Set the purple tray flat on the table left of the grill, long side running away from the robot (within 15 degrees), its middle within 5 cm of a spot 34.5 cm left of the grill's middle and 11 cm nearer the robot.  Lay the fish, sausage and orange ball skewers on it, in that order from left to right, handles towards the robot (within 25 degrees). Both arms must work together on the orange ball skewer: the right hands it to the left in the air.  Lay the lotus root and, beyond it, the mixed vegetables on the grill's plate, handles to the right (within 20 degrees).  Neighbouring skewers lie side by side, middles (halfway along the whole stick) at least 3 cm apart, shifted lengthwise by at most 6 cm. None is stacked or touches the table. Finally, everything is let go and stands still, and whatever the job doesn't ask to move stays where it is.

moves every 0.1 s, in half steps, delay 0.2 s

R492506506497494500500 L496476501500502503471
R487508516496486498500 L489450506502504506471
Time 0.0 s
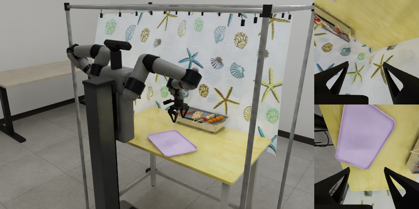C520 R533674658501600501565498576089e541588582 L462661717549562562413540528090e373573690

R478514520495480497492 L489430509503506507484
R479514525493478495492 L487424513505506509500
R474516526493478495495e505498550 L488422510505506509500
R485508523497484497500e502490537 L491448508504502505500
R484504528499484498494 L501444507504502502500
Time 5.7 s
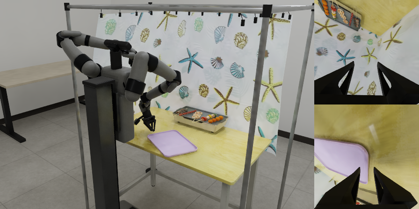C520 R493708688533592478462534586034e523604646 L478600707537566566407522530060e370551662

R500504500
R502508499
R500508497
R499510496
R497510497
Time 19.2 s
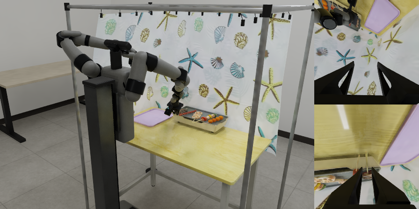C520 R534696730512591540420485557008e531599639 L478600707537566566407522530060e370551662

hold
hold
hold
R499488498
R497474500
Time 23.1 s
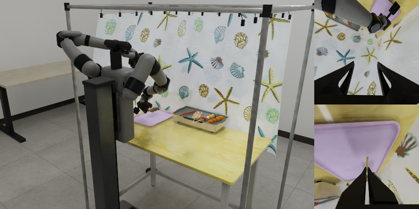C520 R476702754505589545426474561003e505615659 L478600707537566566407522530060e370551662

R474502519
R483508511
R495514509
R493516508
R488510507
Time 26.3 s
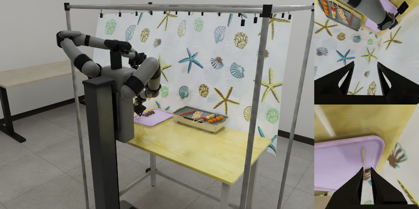C520 R466705759502588547426470560018e498620661 L478600707537566566407522530060e370551662

R597468458495508491500
R597482461495508491500
R580482462497506493500
R548488477496504495500
R550488475496506495500
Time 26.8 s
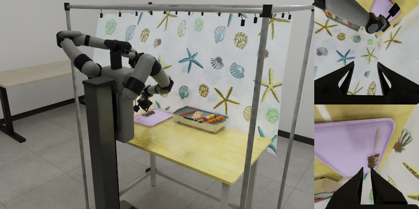C520 R482695750506589546427472563018e514615653 L478600707537566566407522530060e370551662

R556482468497506497500
R569476465496506495500
R560492475496506495500
R554492475496504495500
R553486467497504497500
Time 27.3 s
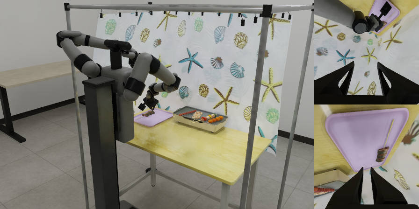C520 R495691744510589544429475566018e524610647 L478600707537566566407522530060e370551662

R564482464496506495500
R553494473496506495500
R550498473496504495505
R552498466495504497505
R561494461495506497500
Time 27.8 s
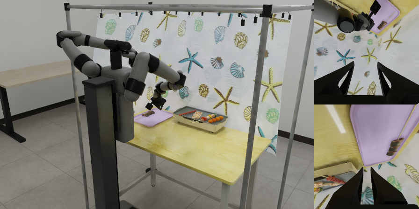C520 R507688738514589543431478569020e530605640 L478600707537566566407522530060e370551662

R548498474497504497500
R547500472496504498500
R551500464496504498500
R554496465497504497500
R549502471495504497500
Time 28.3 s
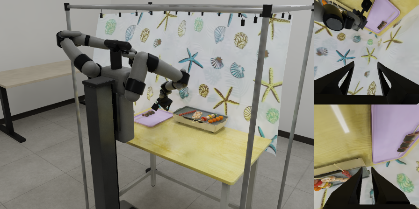C520 R518686732517590541433480572022e534601634 L478600707537566566407522530060e370551662

R535502477496502498507
R529500479497502500507
R528498480497502500505
R528502480496502498500
R519502485
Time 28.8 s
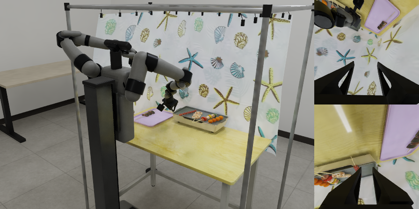C520 R529685726520590538435483574029e537598630 L478600707537566566407522530060e370551662

R514502489499502498500
R514502489
R510502490
R509500492
R509500492
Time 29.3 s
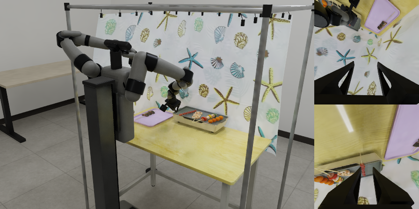C520 R533685724521590537436484575029e538597628 L478600707537566566407522530060e370551662

R511500491
R507502492497500500500
R502502493
R499502496
R499504496
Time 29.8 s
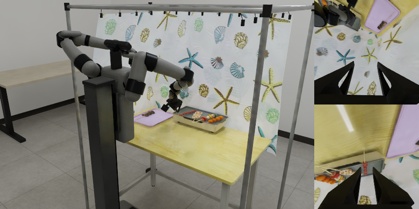C520 R535685723522590537436484575029e538596627 L478600707537566566407522530060e370551662

R499504496
R499504496
R499504496
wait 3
R500506500
R499514498
R500530497
R500542497
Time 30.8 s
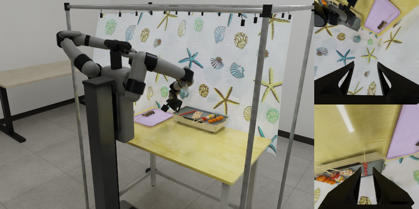C520 R535686722522591536436485576029e538597627 L478600707537566566407522530060e370551662

R496548498
R496544501
R498524504502502499471
R498508504503500500471
R502500506504500499485
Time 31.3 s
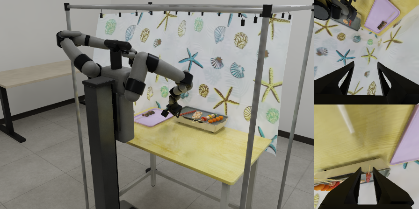C520 R534696720521591535436486576015e537602628 L478600707537566566407522530060e370551662

R504498505
R504498505
R504498505
R501484504
R501472502
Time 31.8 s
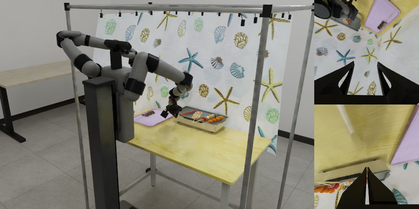C520 R534696721521591536436485576002e537601628 L478600707537566566407522530060e370551662

R498448501
R506434498
R507456497
R506484498
hold
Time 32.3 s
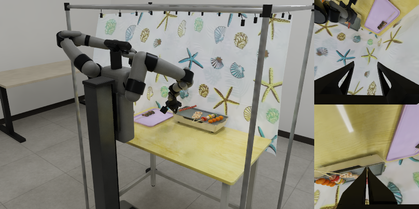C520 R534685722522590538435484575002e538597627 L478600707537566566407522530060e370551662

R497500497
R497500497
R497502497
hold
hold
hold
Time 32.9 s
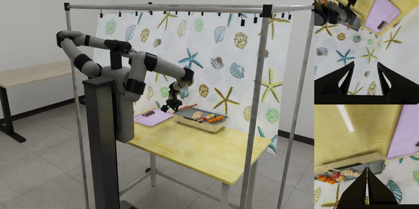C520 R534685721522590537436485575002e538596627 L478600707537566566407522530060e370551662

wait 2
R479502509500498500498
R457504517500496500498
R437506527500494500498
R427506533500492500498
R430506534500492500498
R456506522
R461508521502496499498
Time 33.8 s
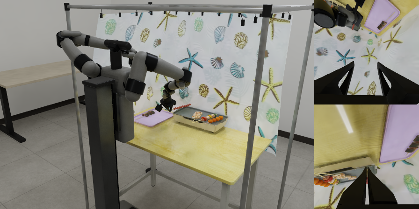C520 R520686727519591536432485572002e535599632 L478600707537566566407522530060e370551662

R452508526502496496498
R443510531502494496498
R451508522502494499498
R457514520500496500498
R455522524500496497498
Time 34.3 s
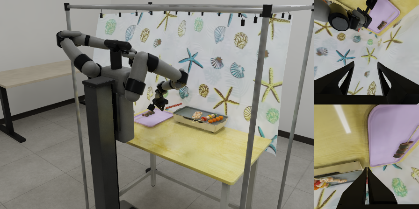C520 R506687733516591538428484568002e531603639 L478600707537566566407522530060e370551662

R443526528
R452514520
R455520518502494499498
R459530523
R446538525500496497498
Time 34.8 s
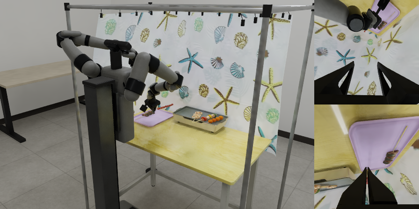C520 R494691738515591538427484566002e524608646 L478600707537566566407522530060e370551662

R450524517
R451522519
R459530523502498499498
R459532520
R460524517502496499498
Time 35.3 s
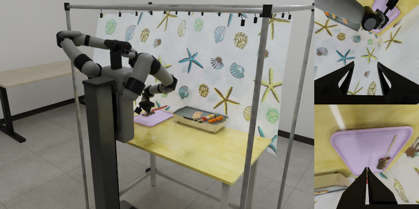C520 R484699743515591538426485565002e516614652 L478600707537566566407522530060e370551662

R469512512
R485518507
R495524504
R496526501
R494520502
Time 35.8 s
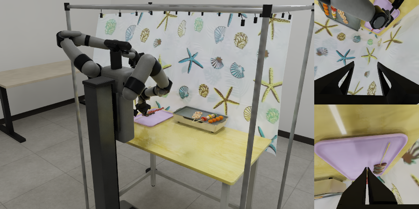C520 R478704745515591538426485565002e510618655 L478600707537566566407522530060e370551662

R489514506
R491512505
R494512502
R495512504
R495512504
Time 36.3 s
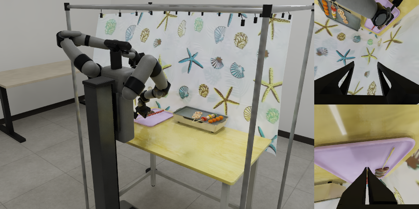C520 R478708746515591538426485565002e508620656 L478600707537566566407522530060e370551662

R495510504
R497506503
hold
hold
hold
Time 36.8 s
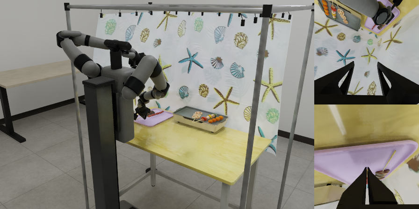C520 R477710746515591538426485565002e506621656 L478600707537566566407522530060e370551662

hold
hold
hold
hold
R500500500500498500518
R500500500500498500518
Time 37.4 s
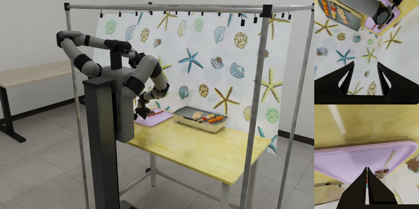C520 R477710746515591539425485564002e506621656 L478600707537566566407522530060e370551662

R500500500500500500514
hold
hold
hold
hold
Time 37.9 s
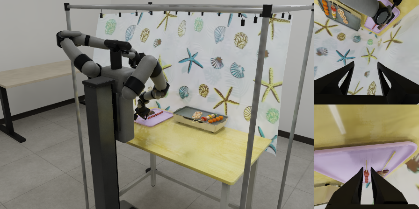C520 R477710746515591539424485564019e508620656 L478600707537566566407522530060e370551662

R500478500
R502456499
R531438488497504497500
R562432475498510494500
R586446469497514493500
R583458472498512494500
R571462474499510496500
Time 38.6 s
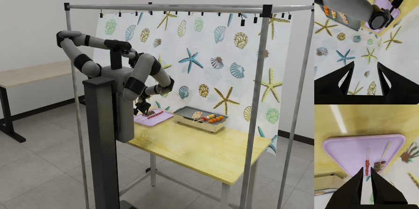C520 R483697742517591538424488564019e515614653 L478600707537566566407522530060e370551662

R546474484499508498500
R549478484497508497500
R558476476497508497500
R564470471497508497500
R577482468497510497505
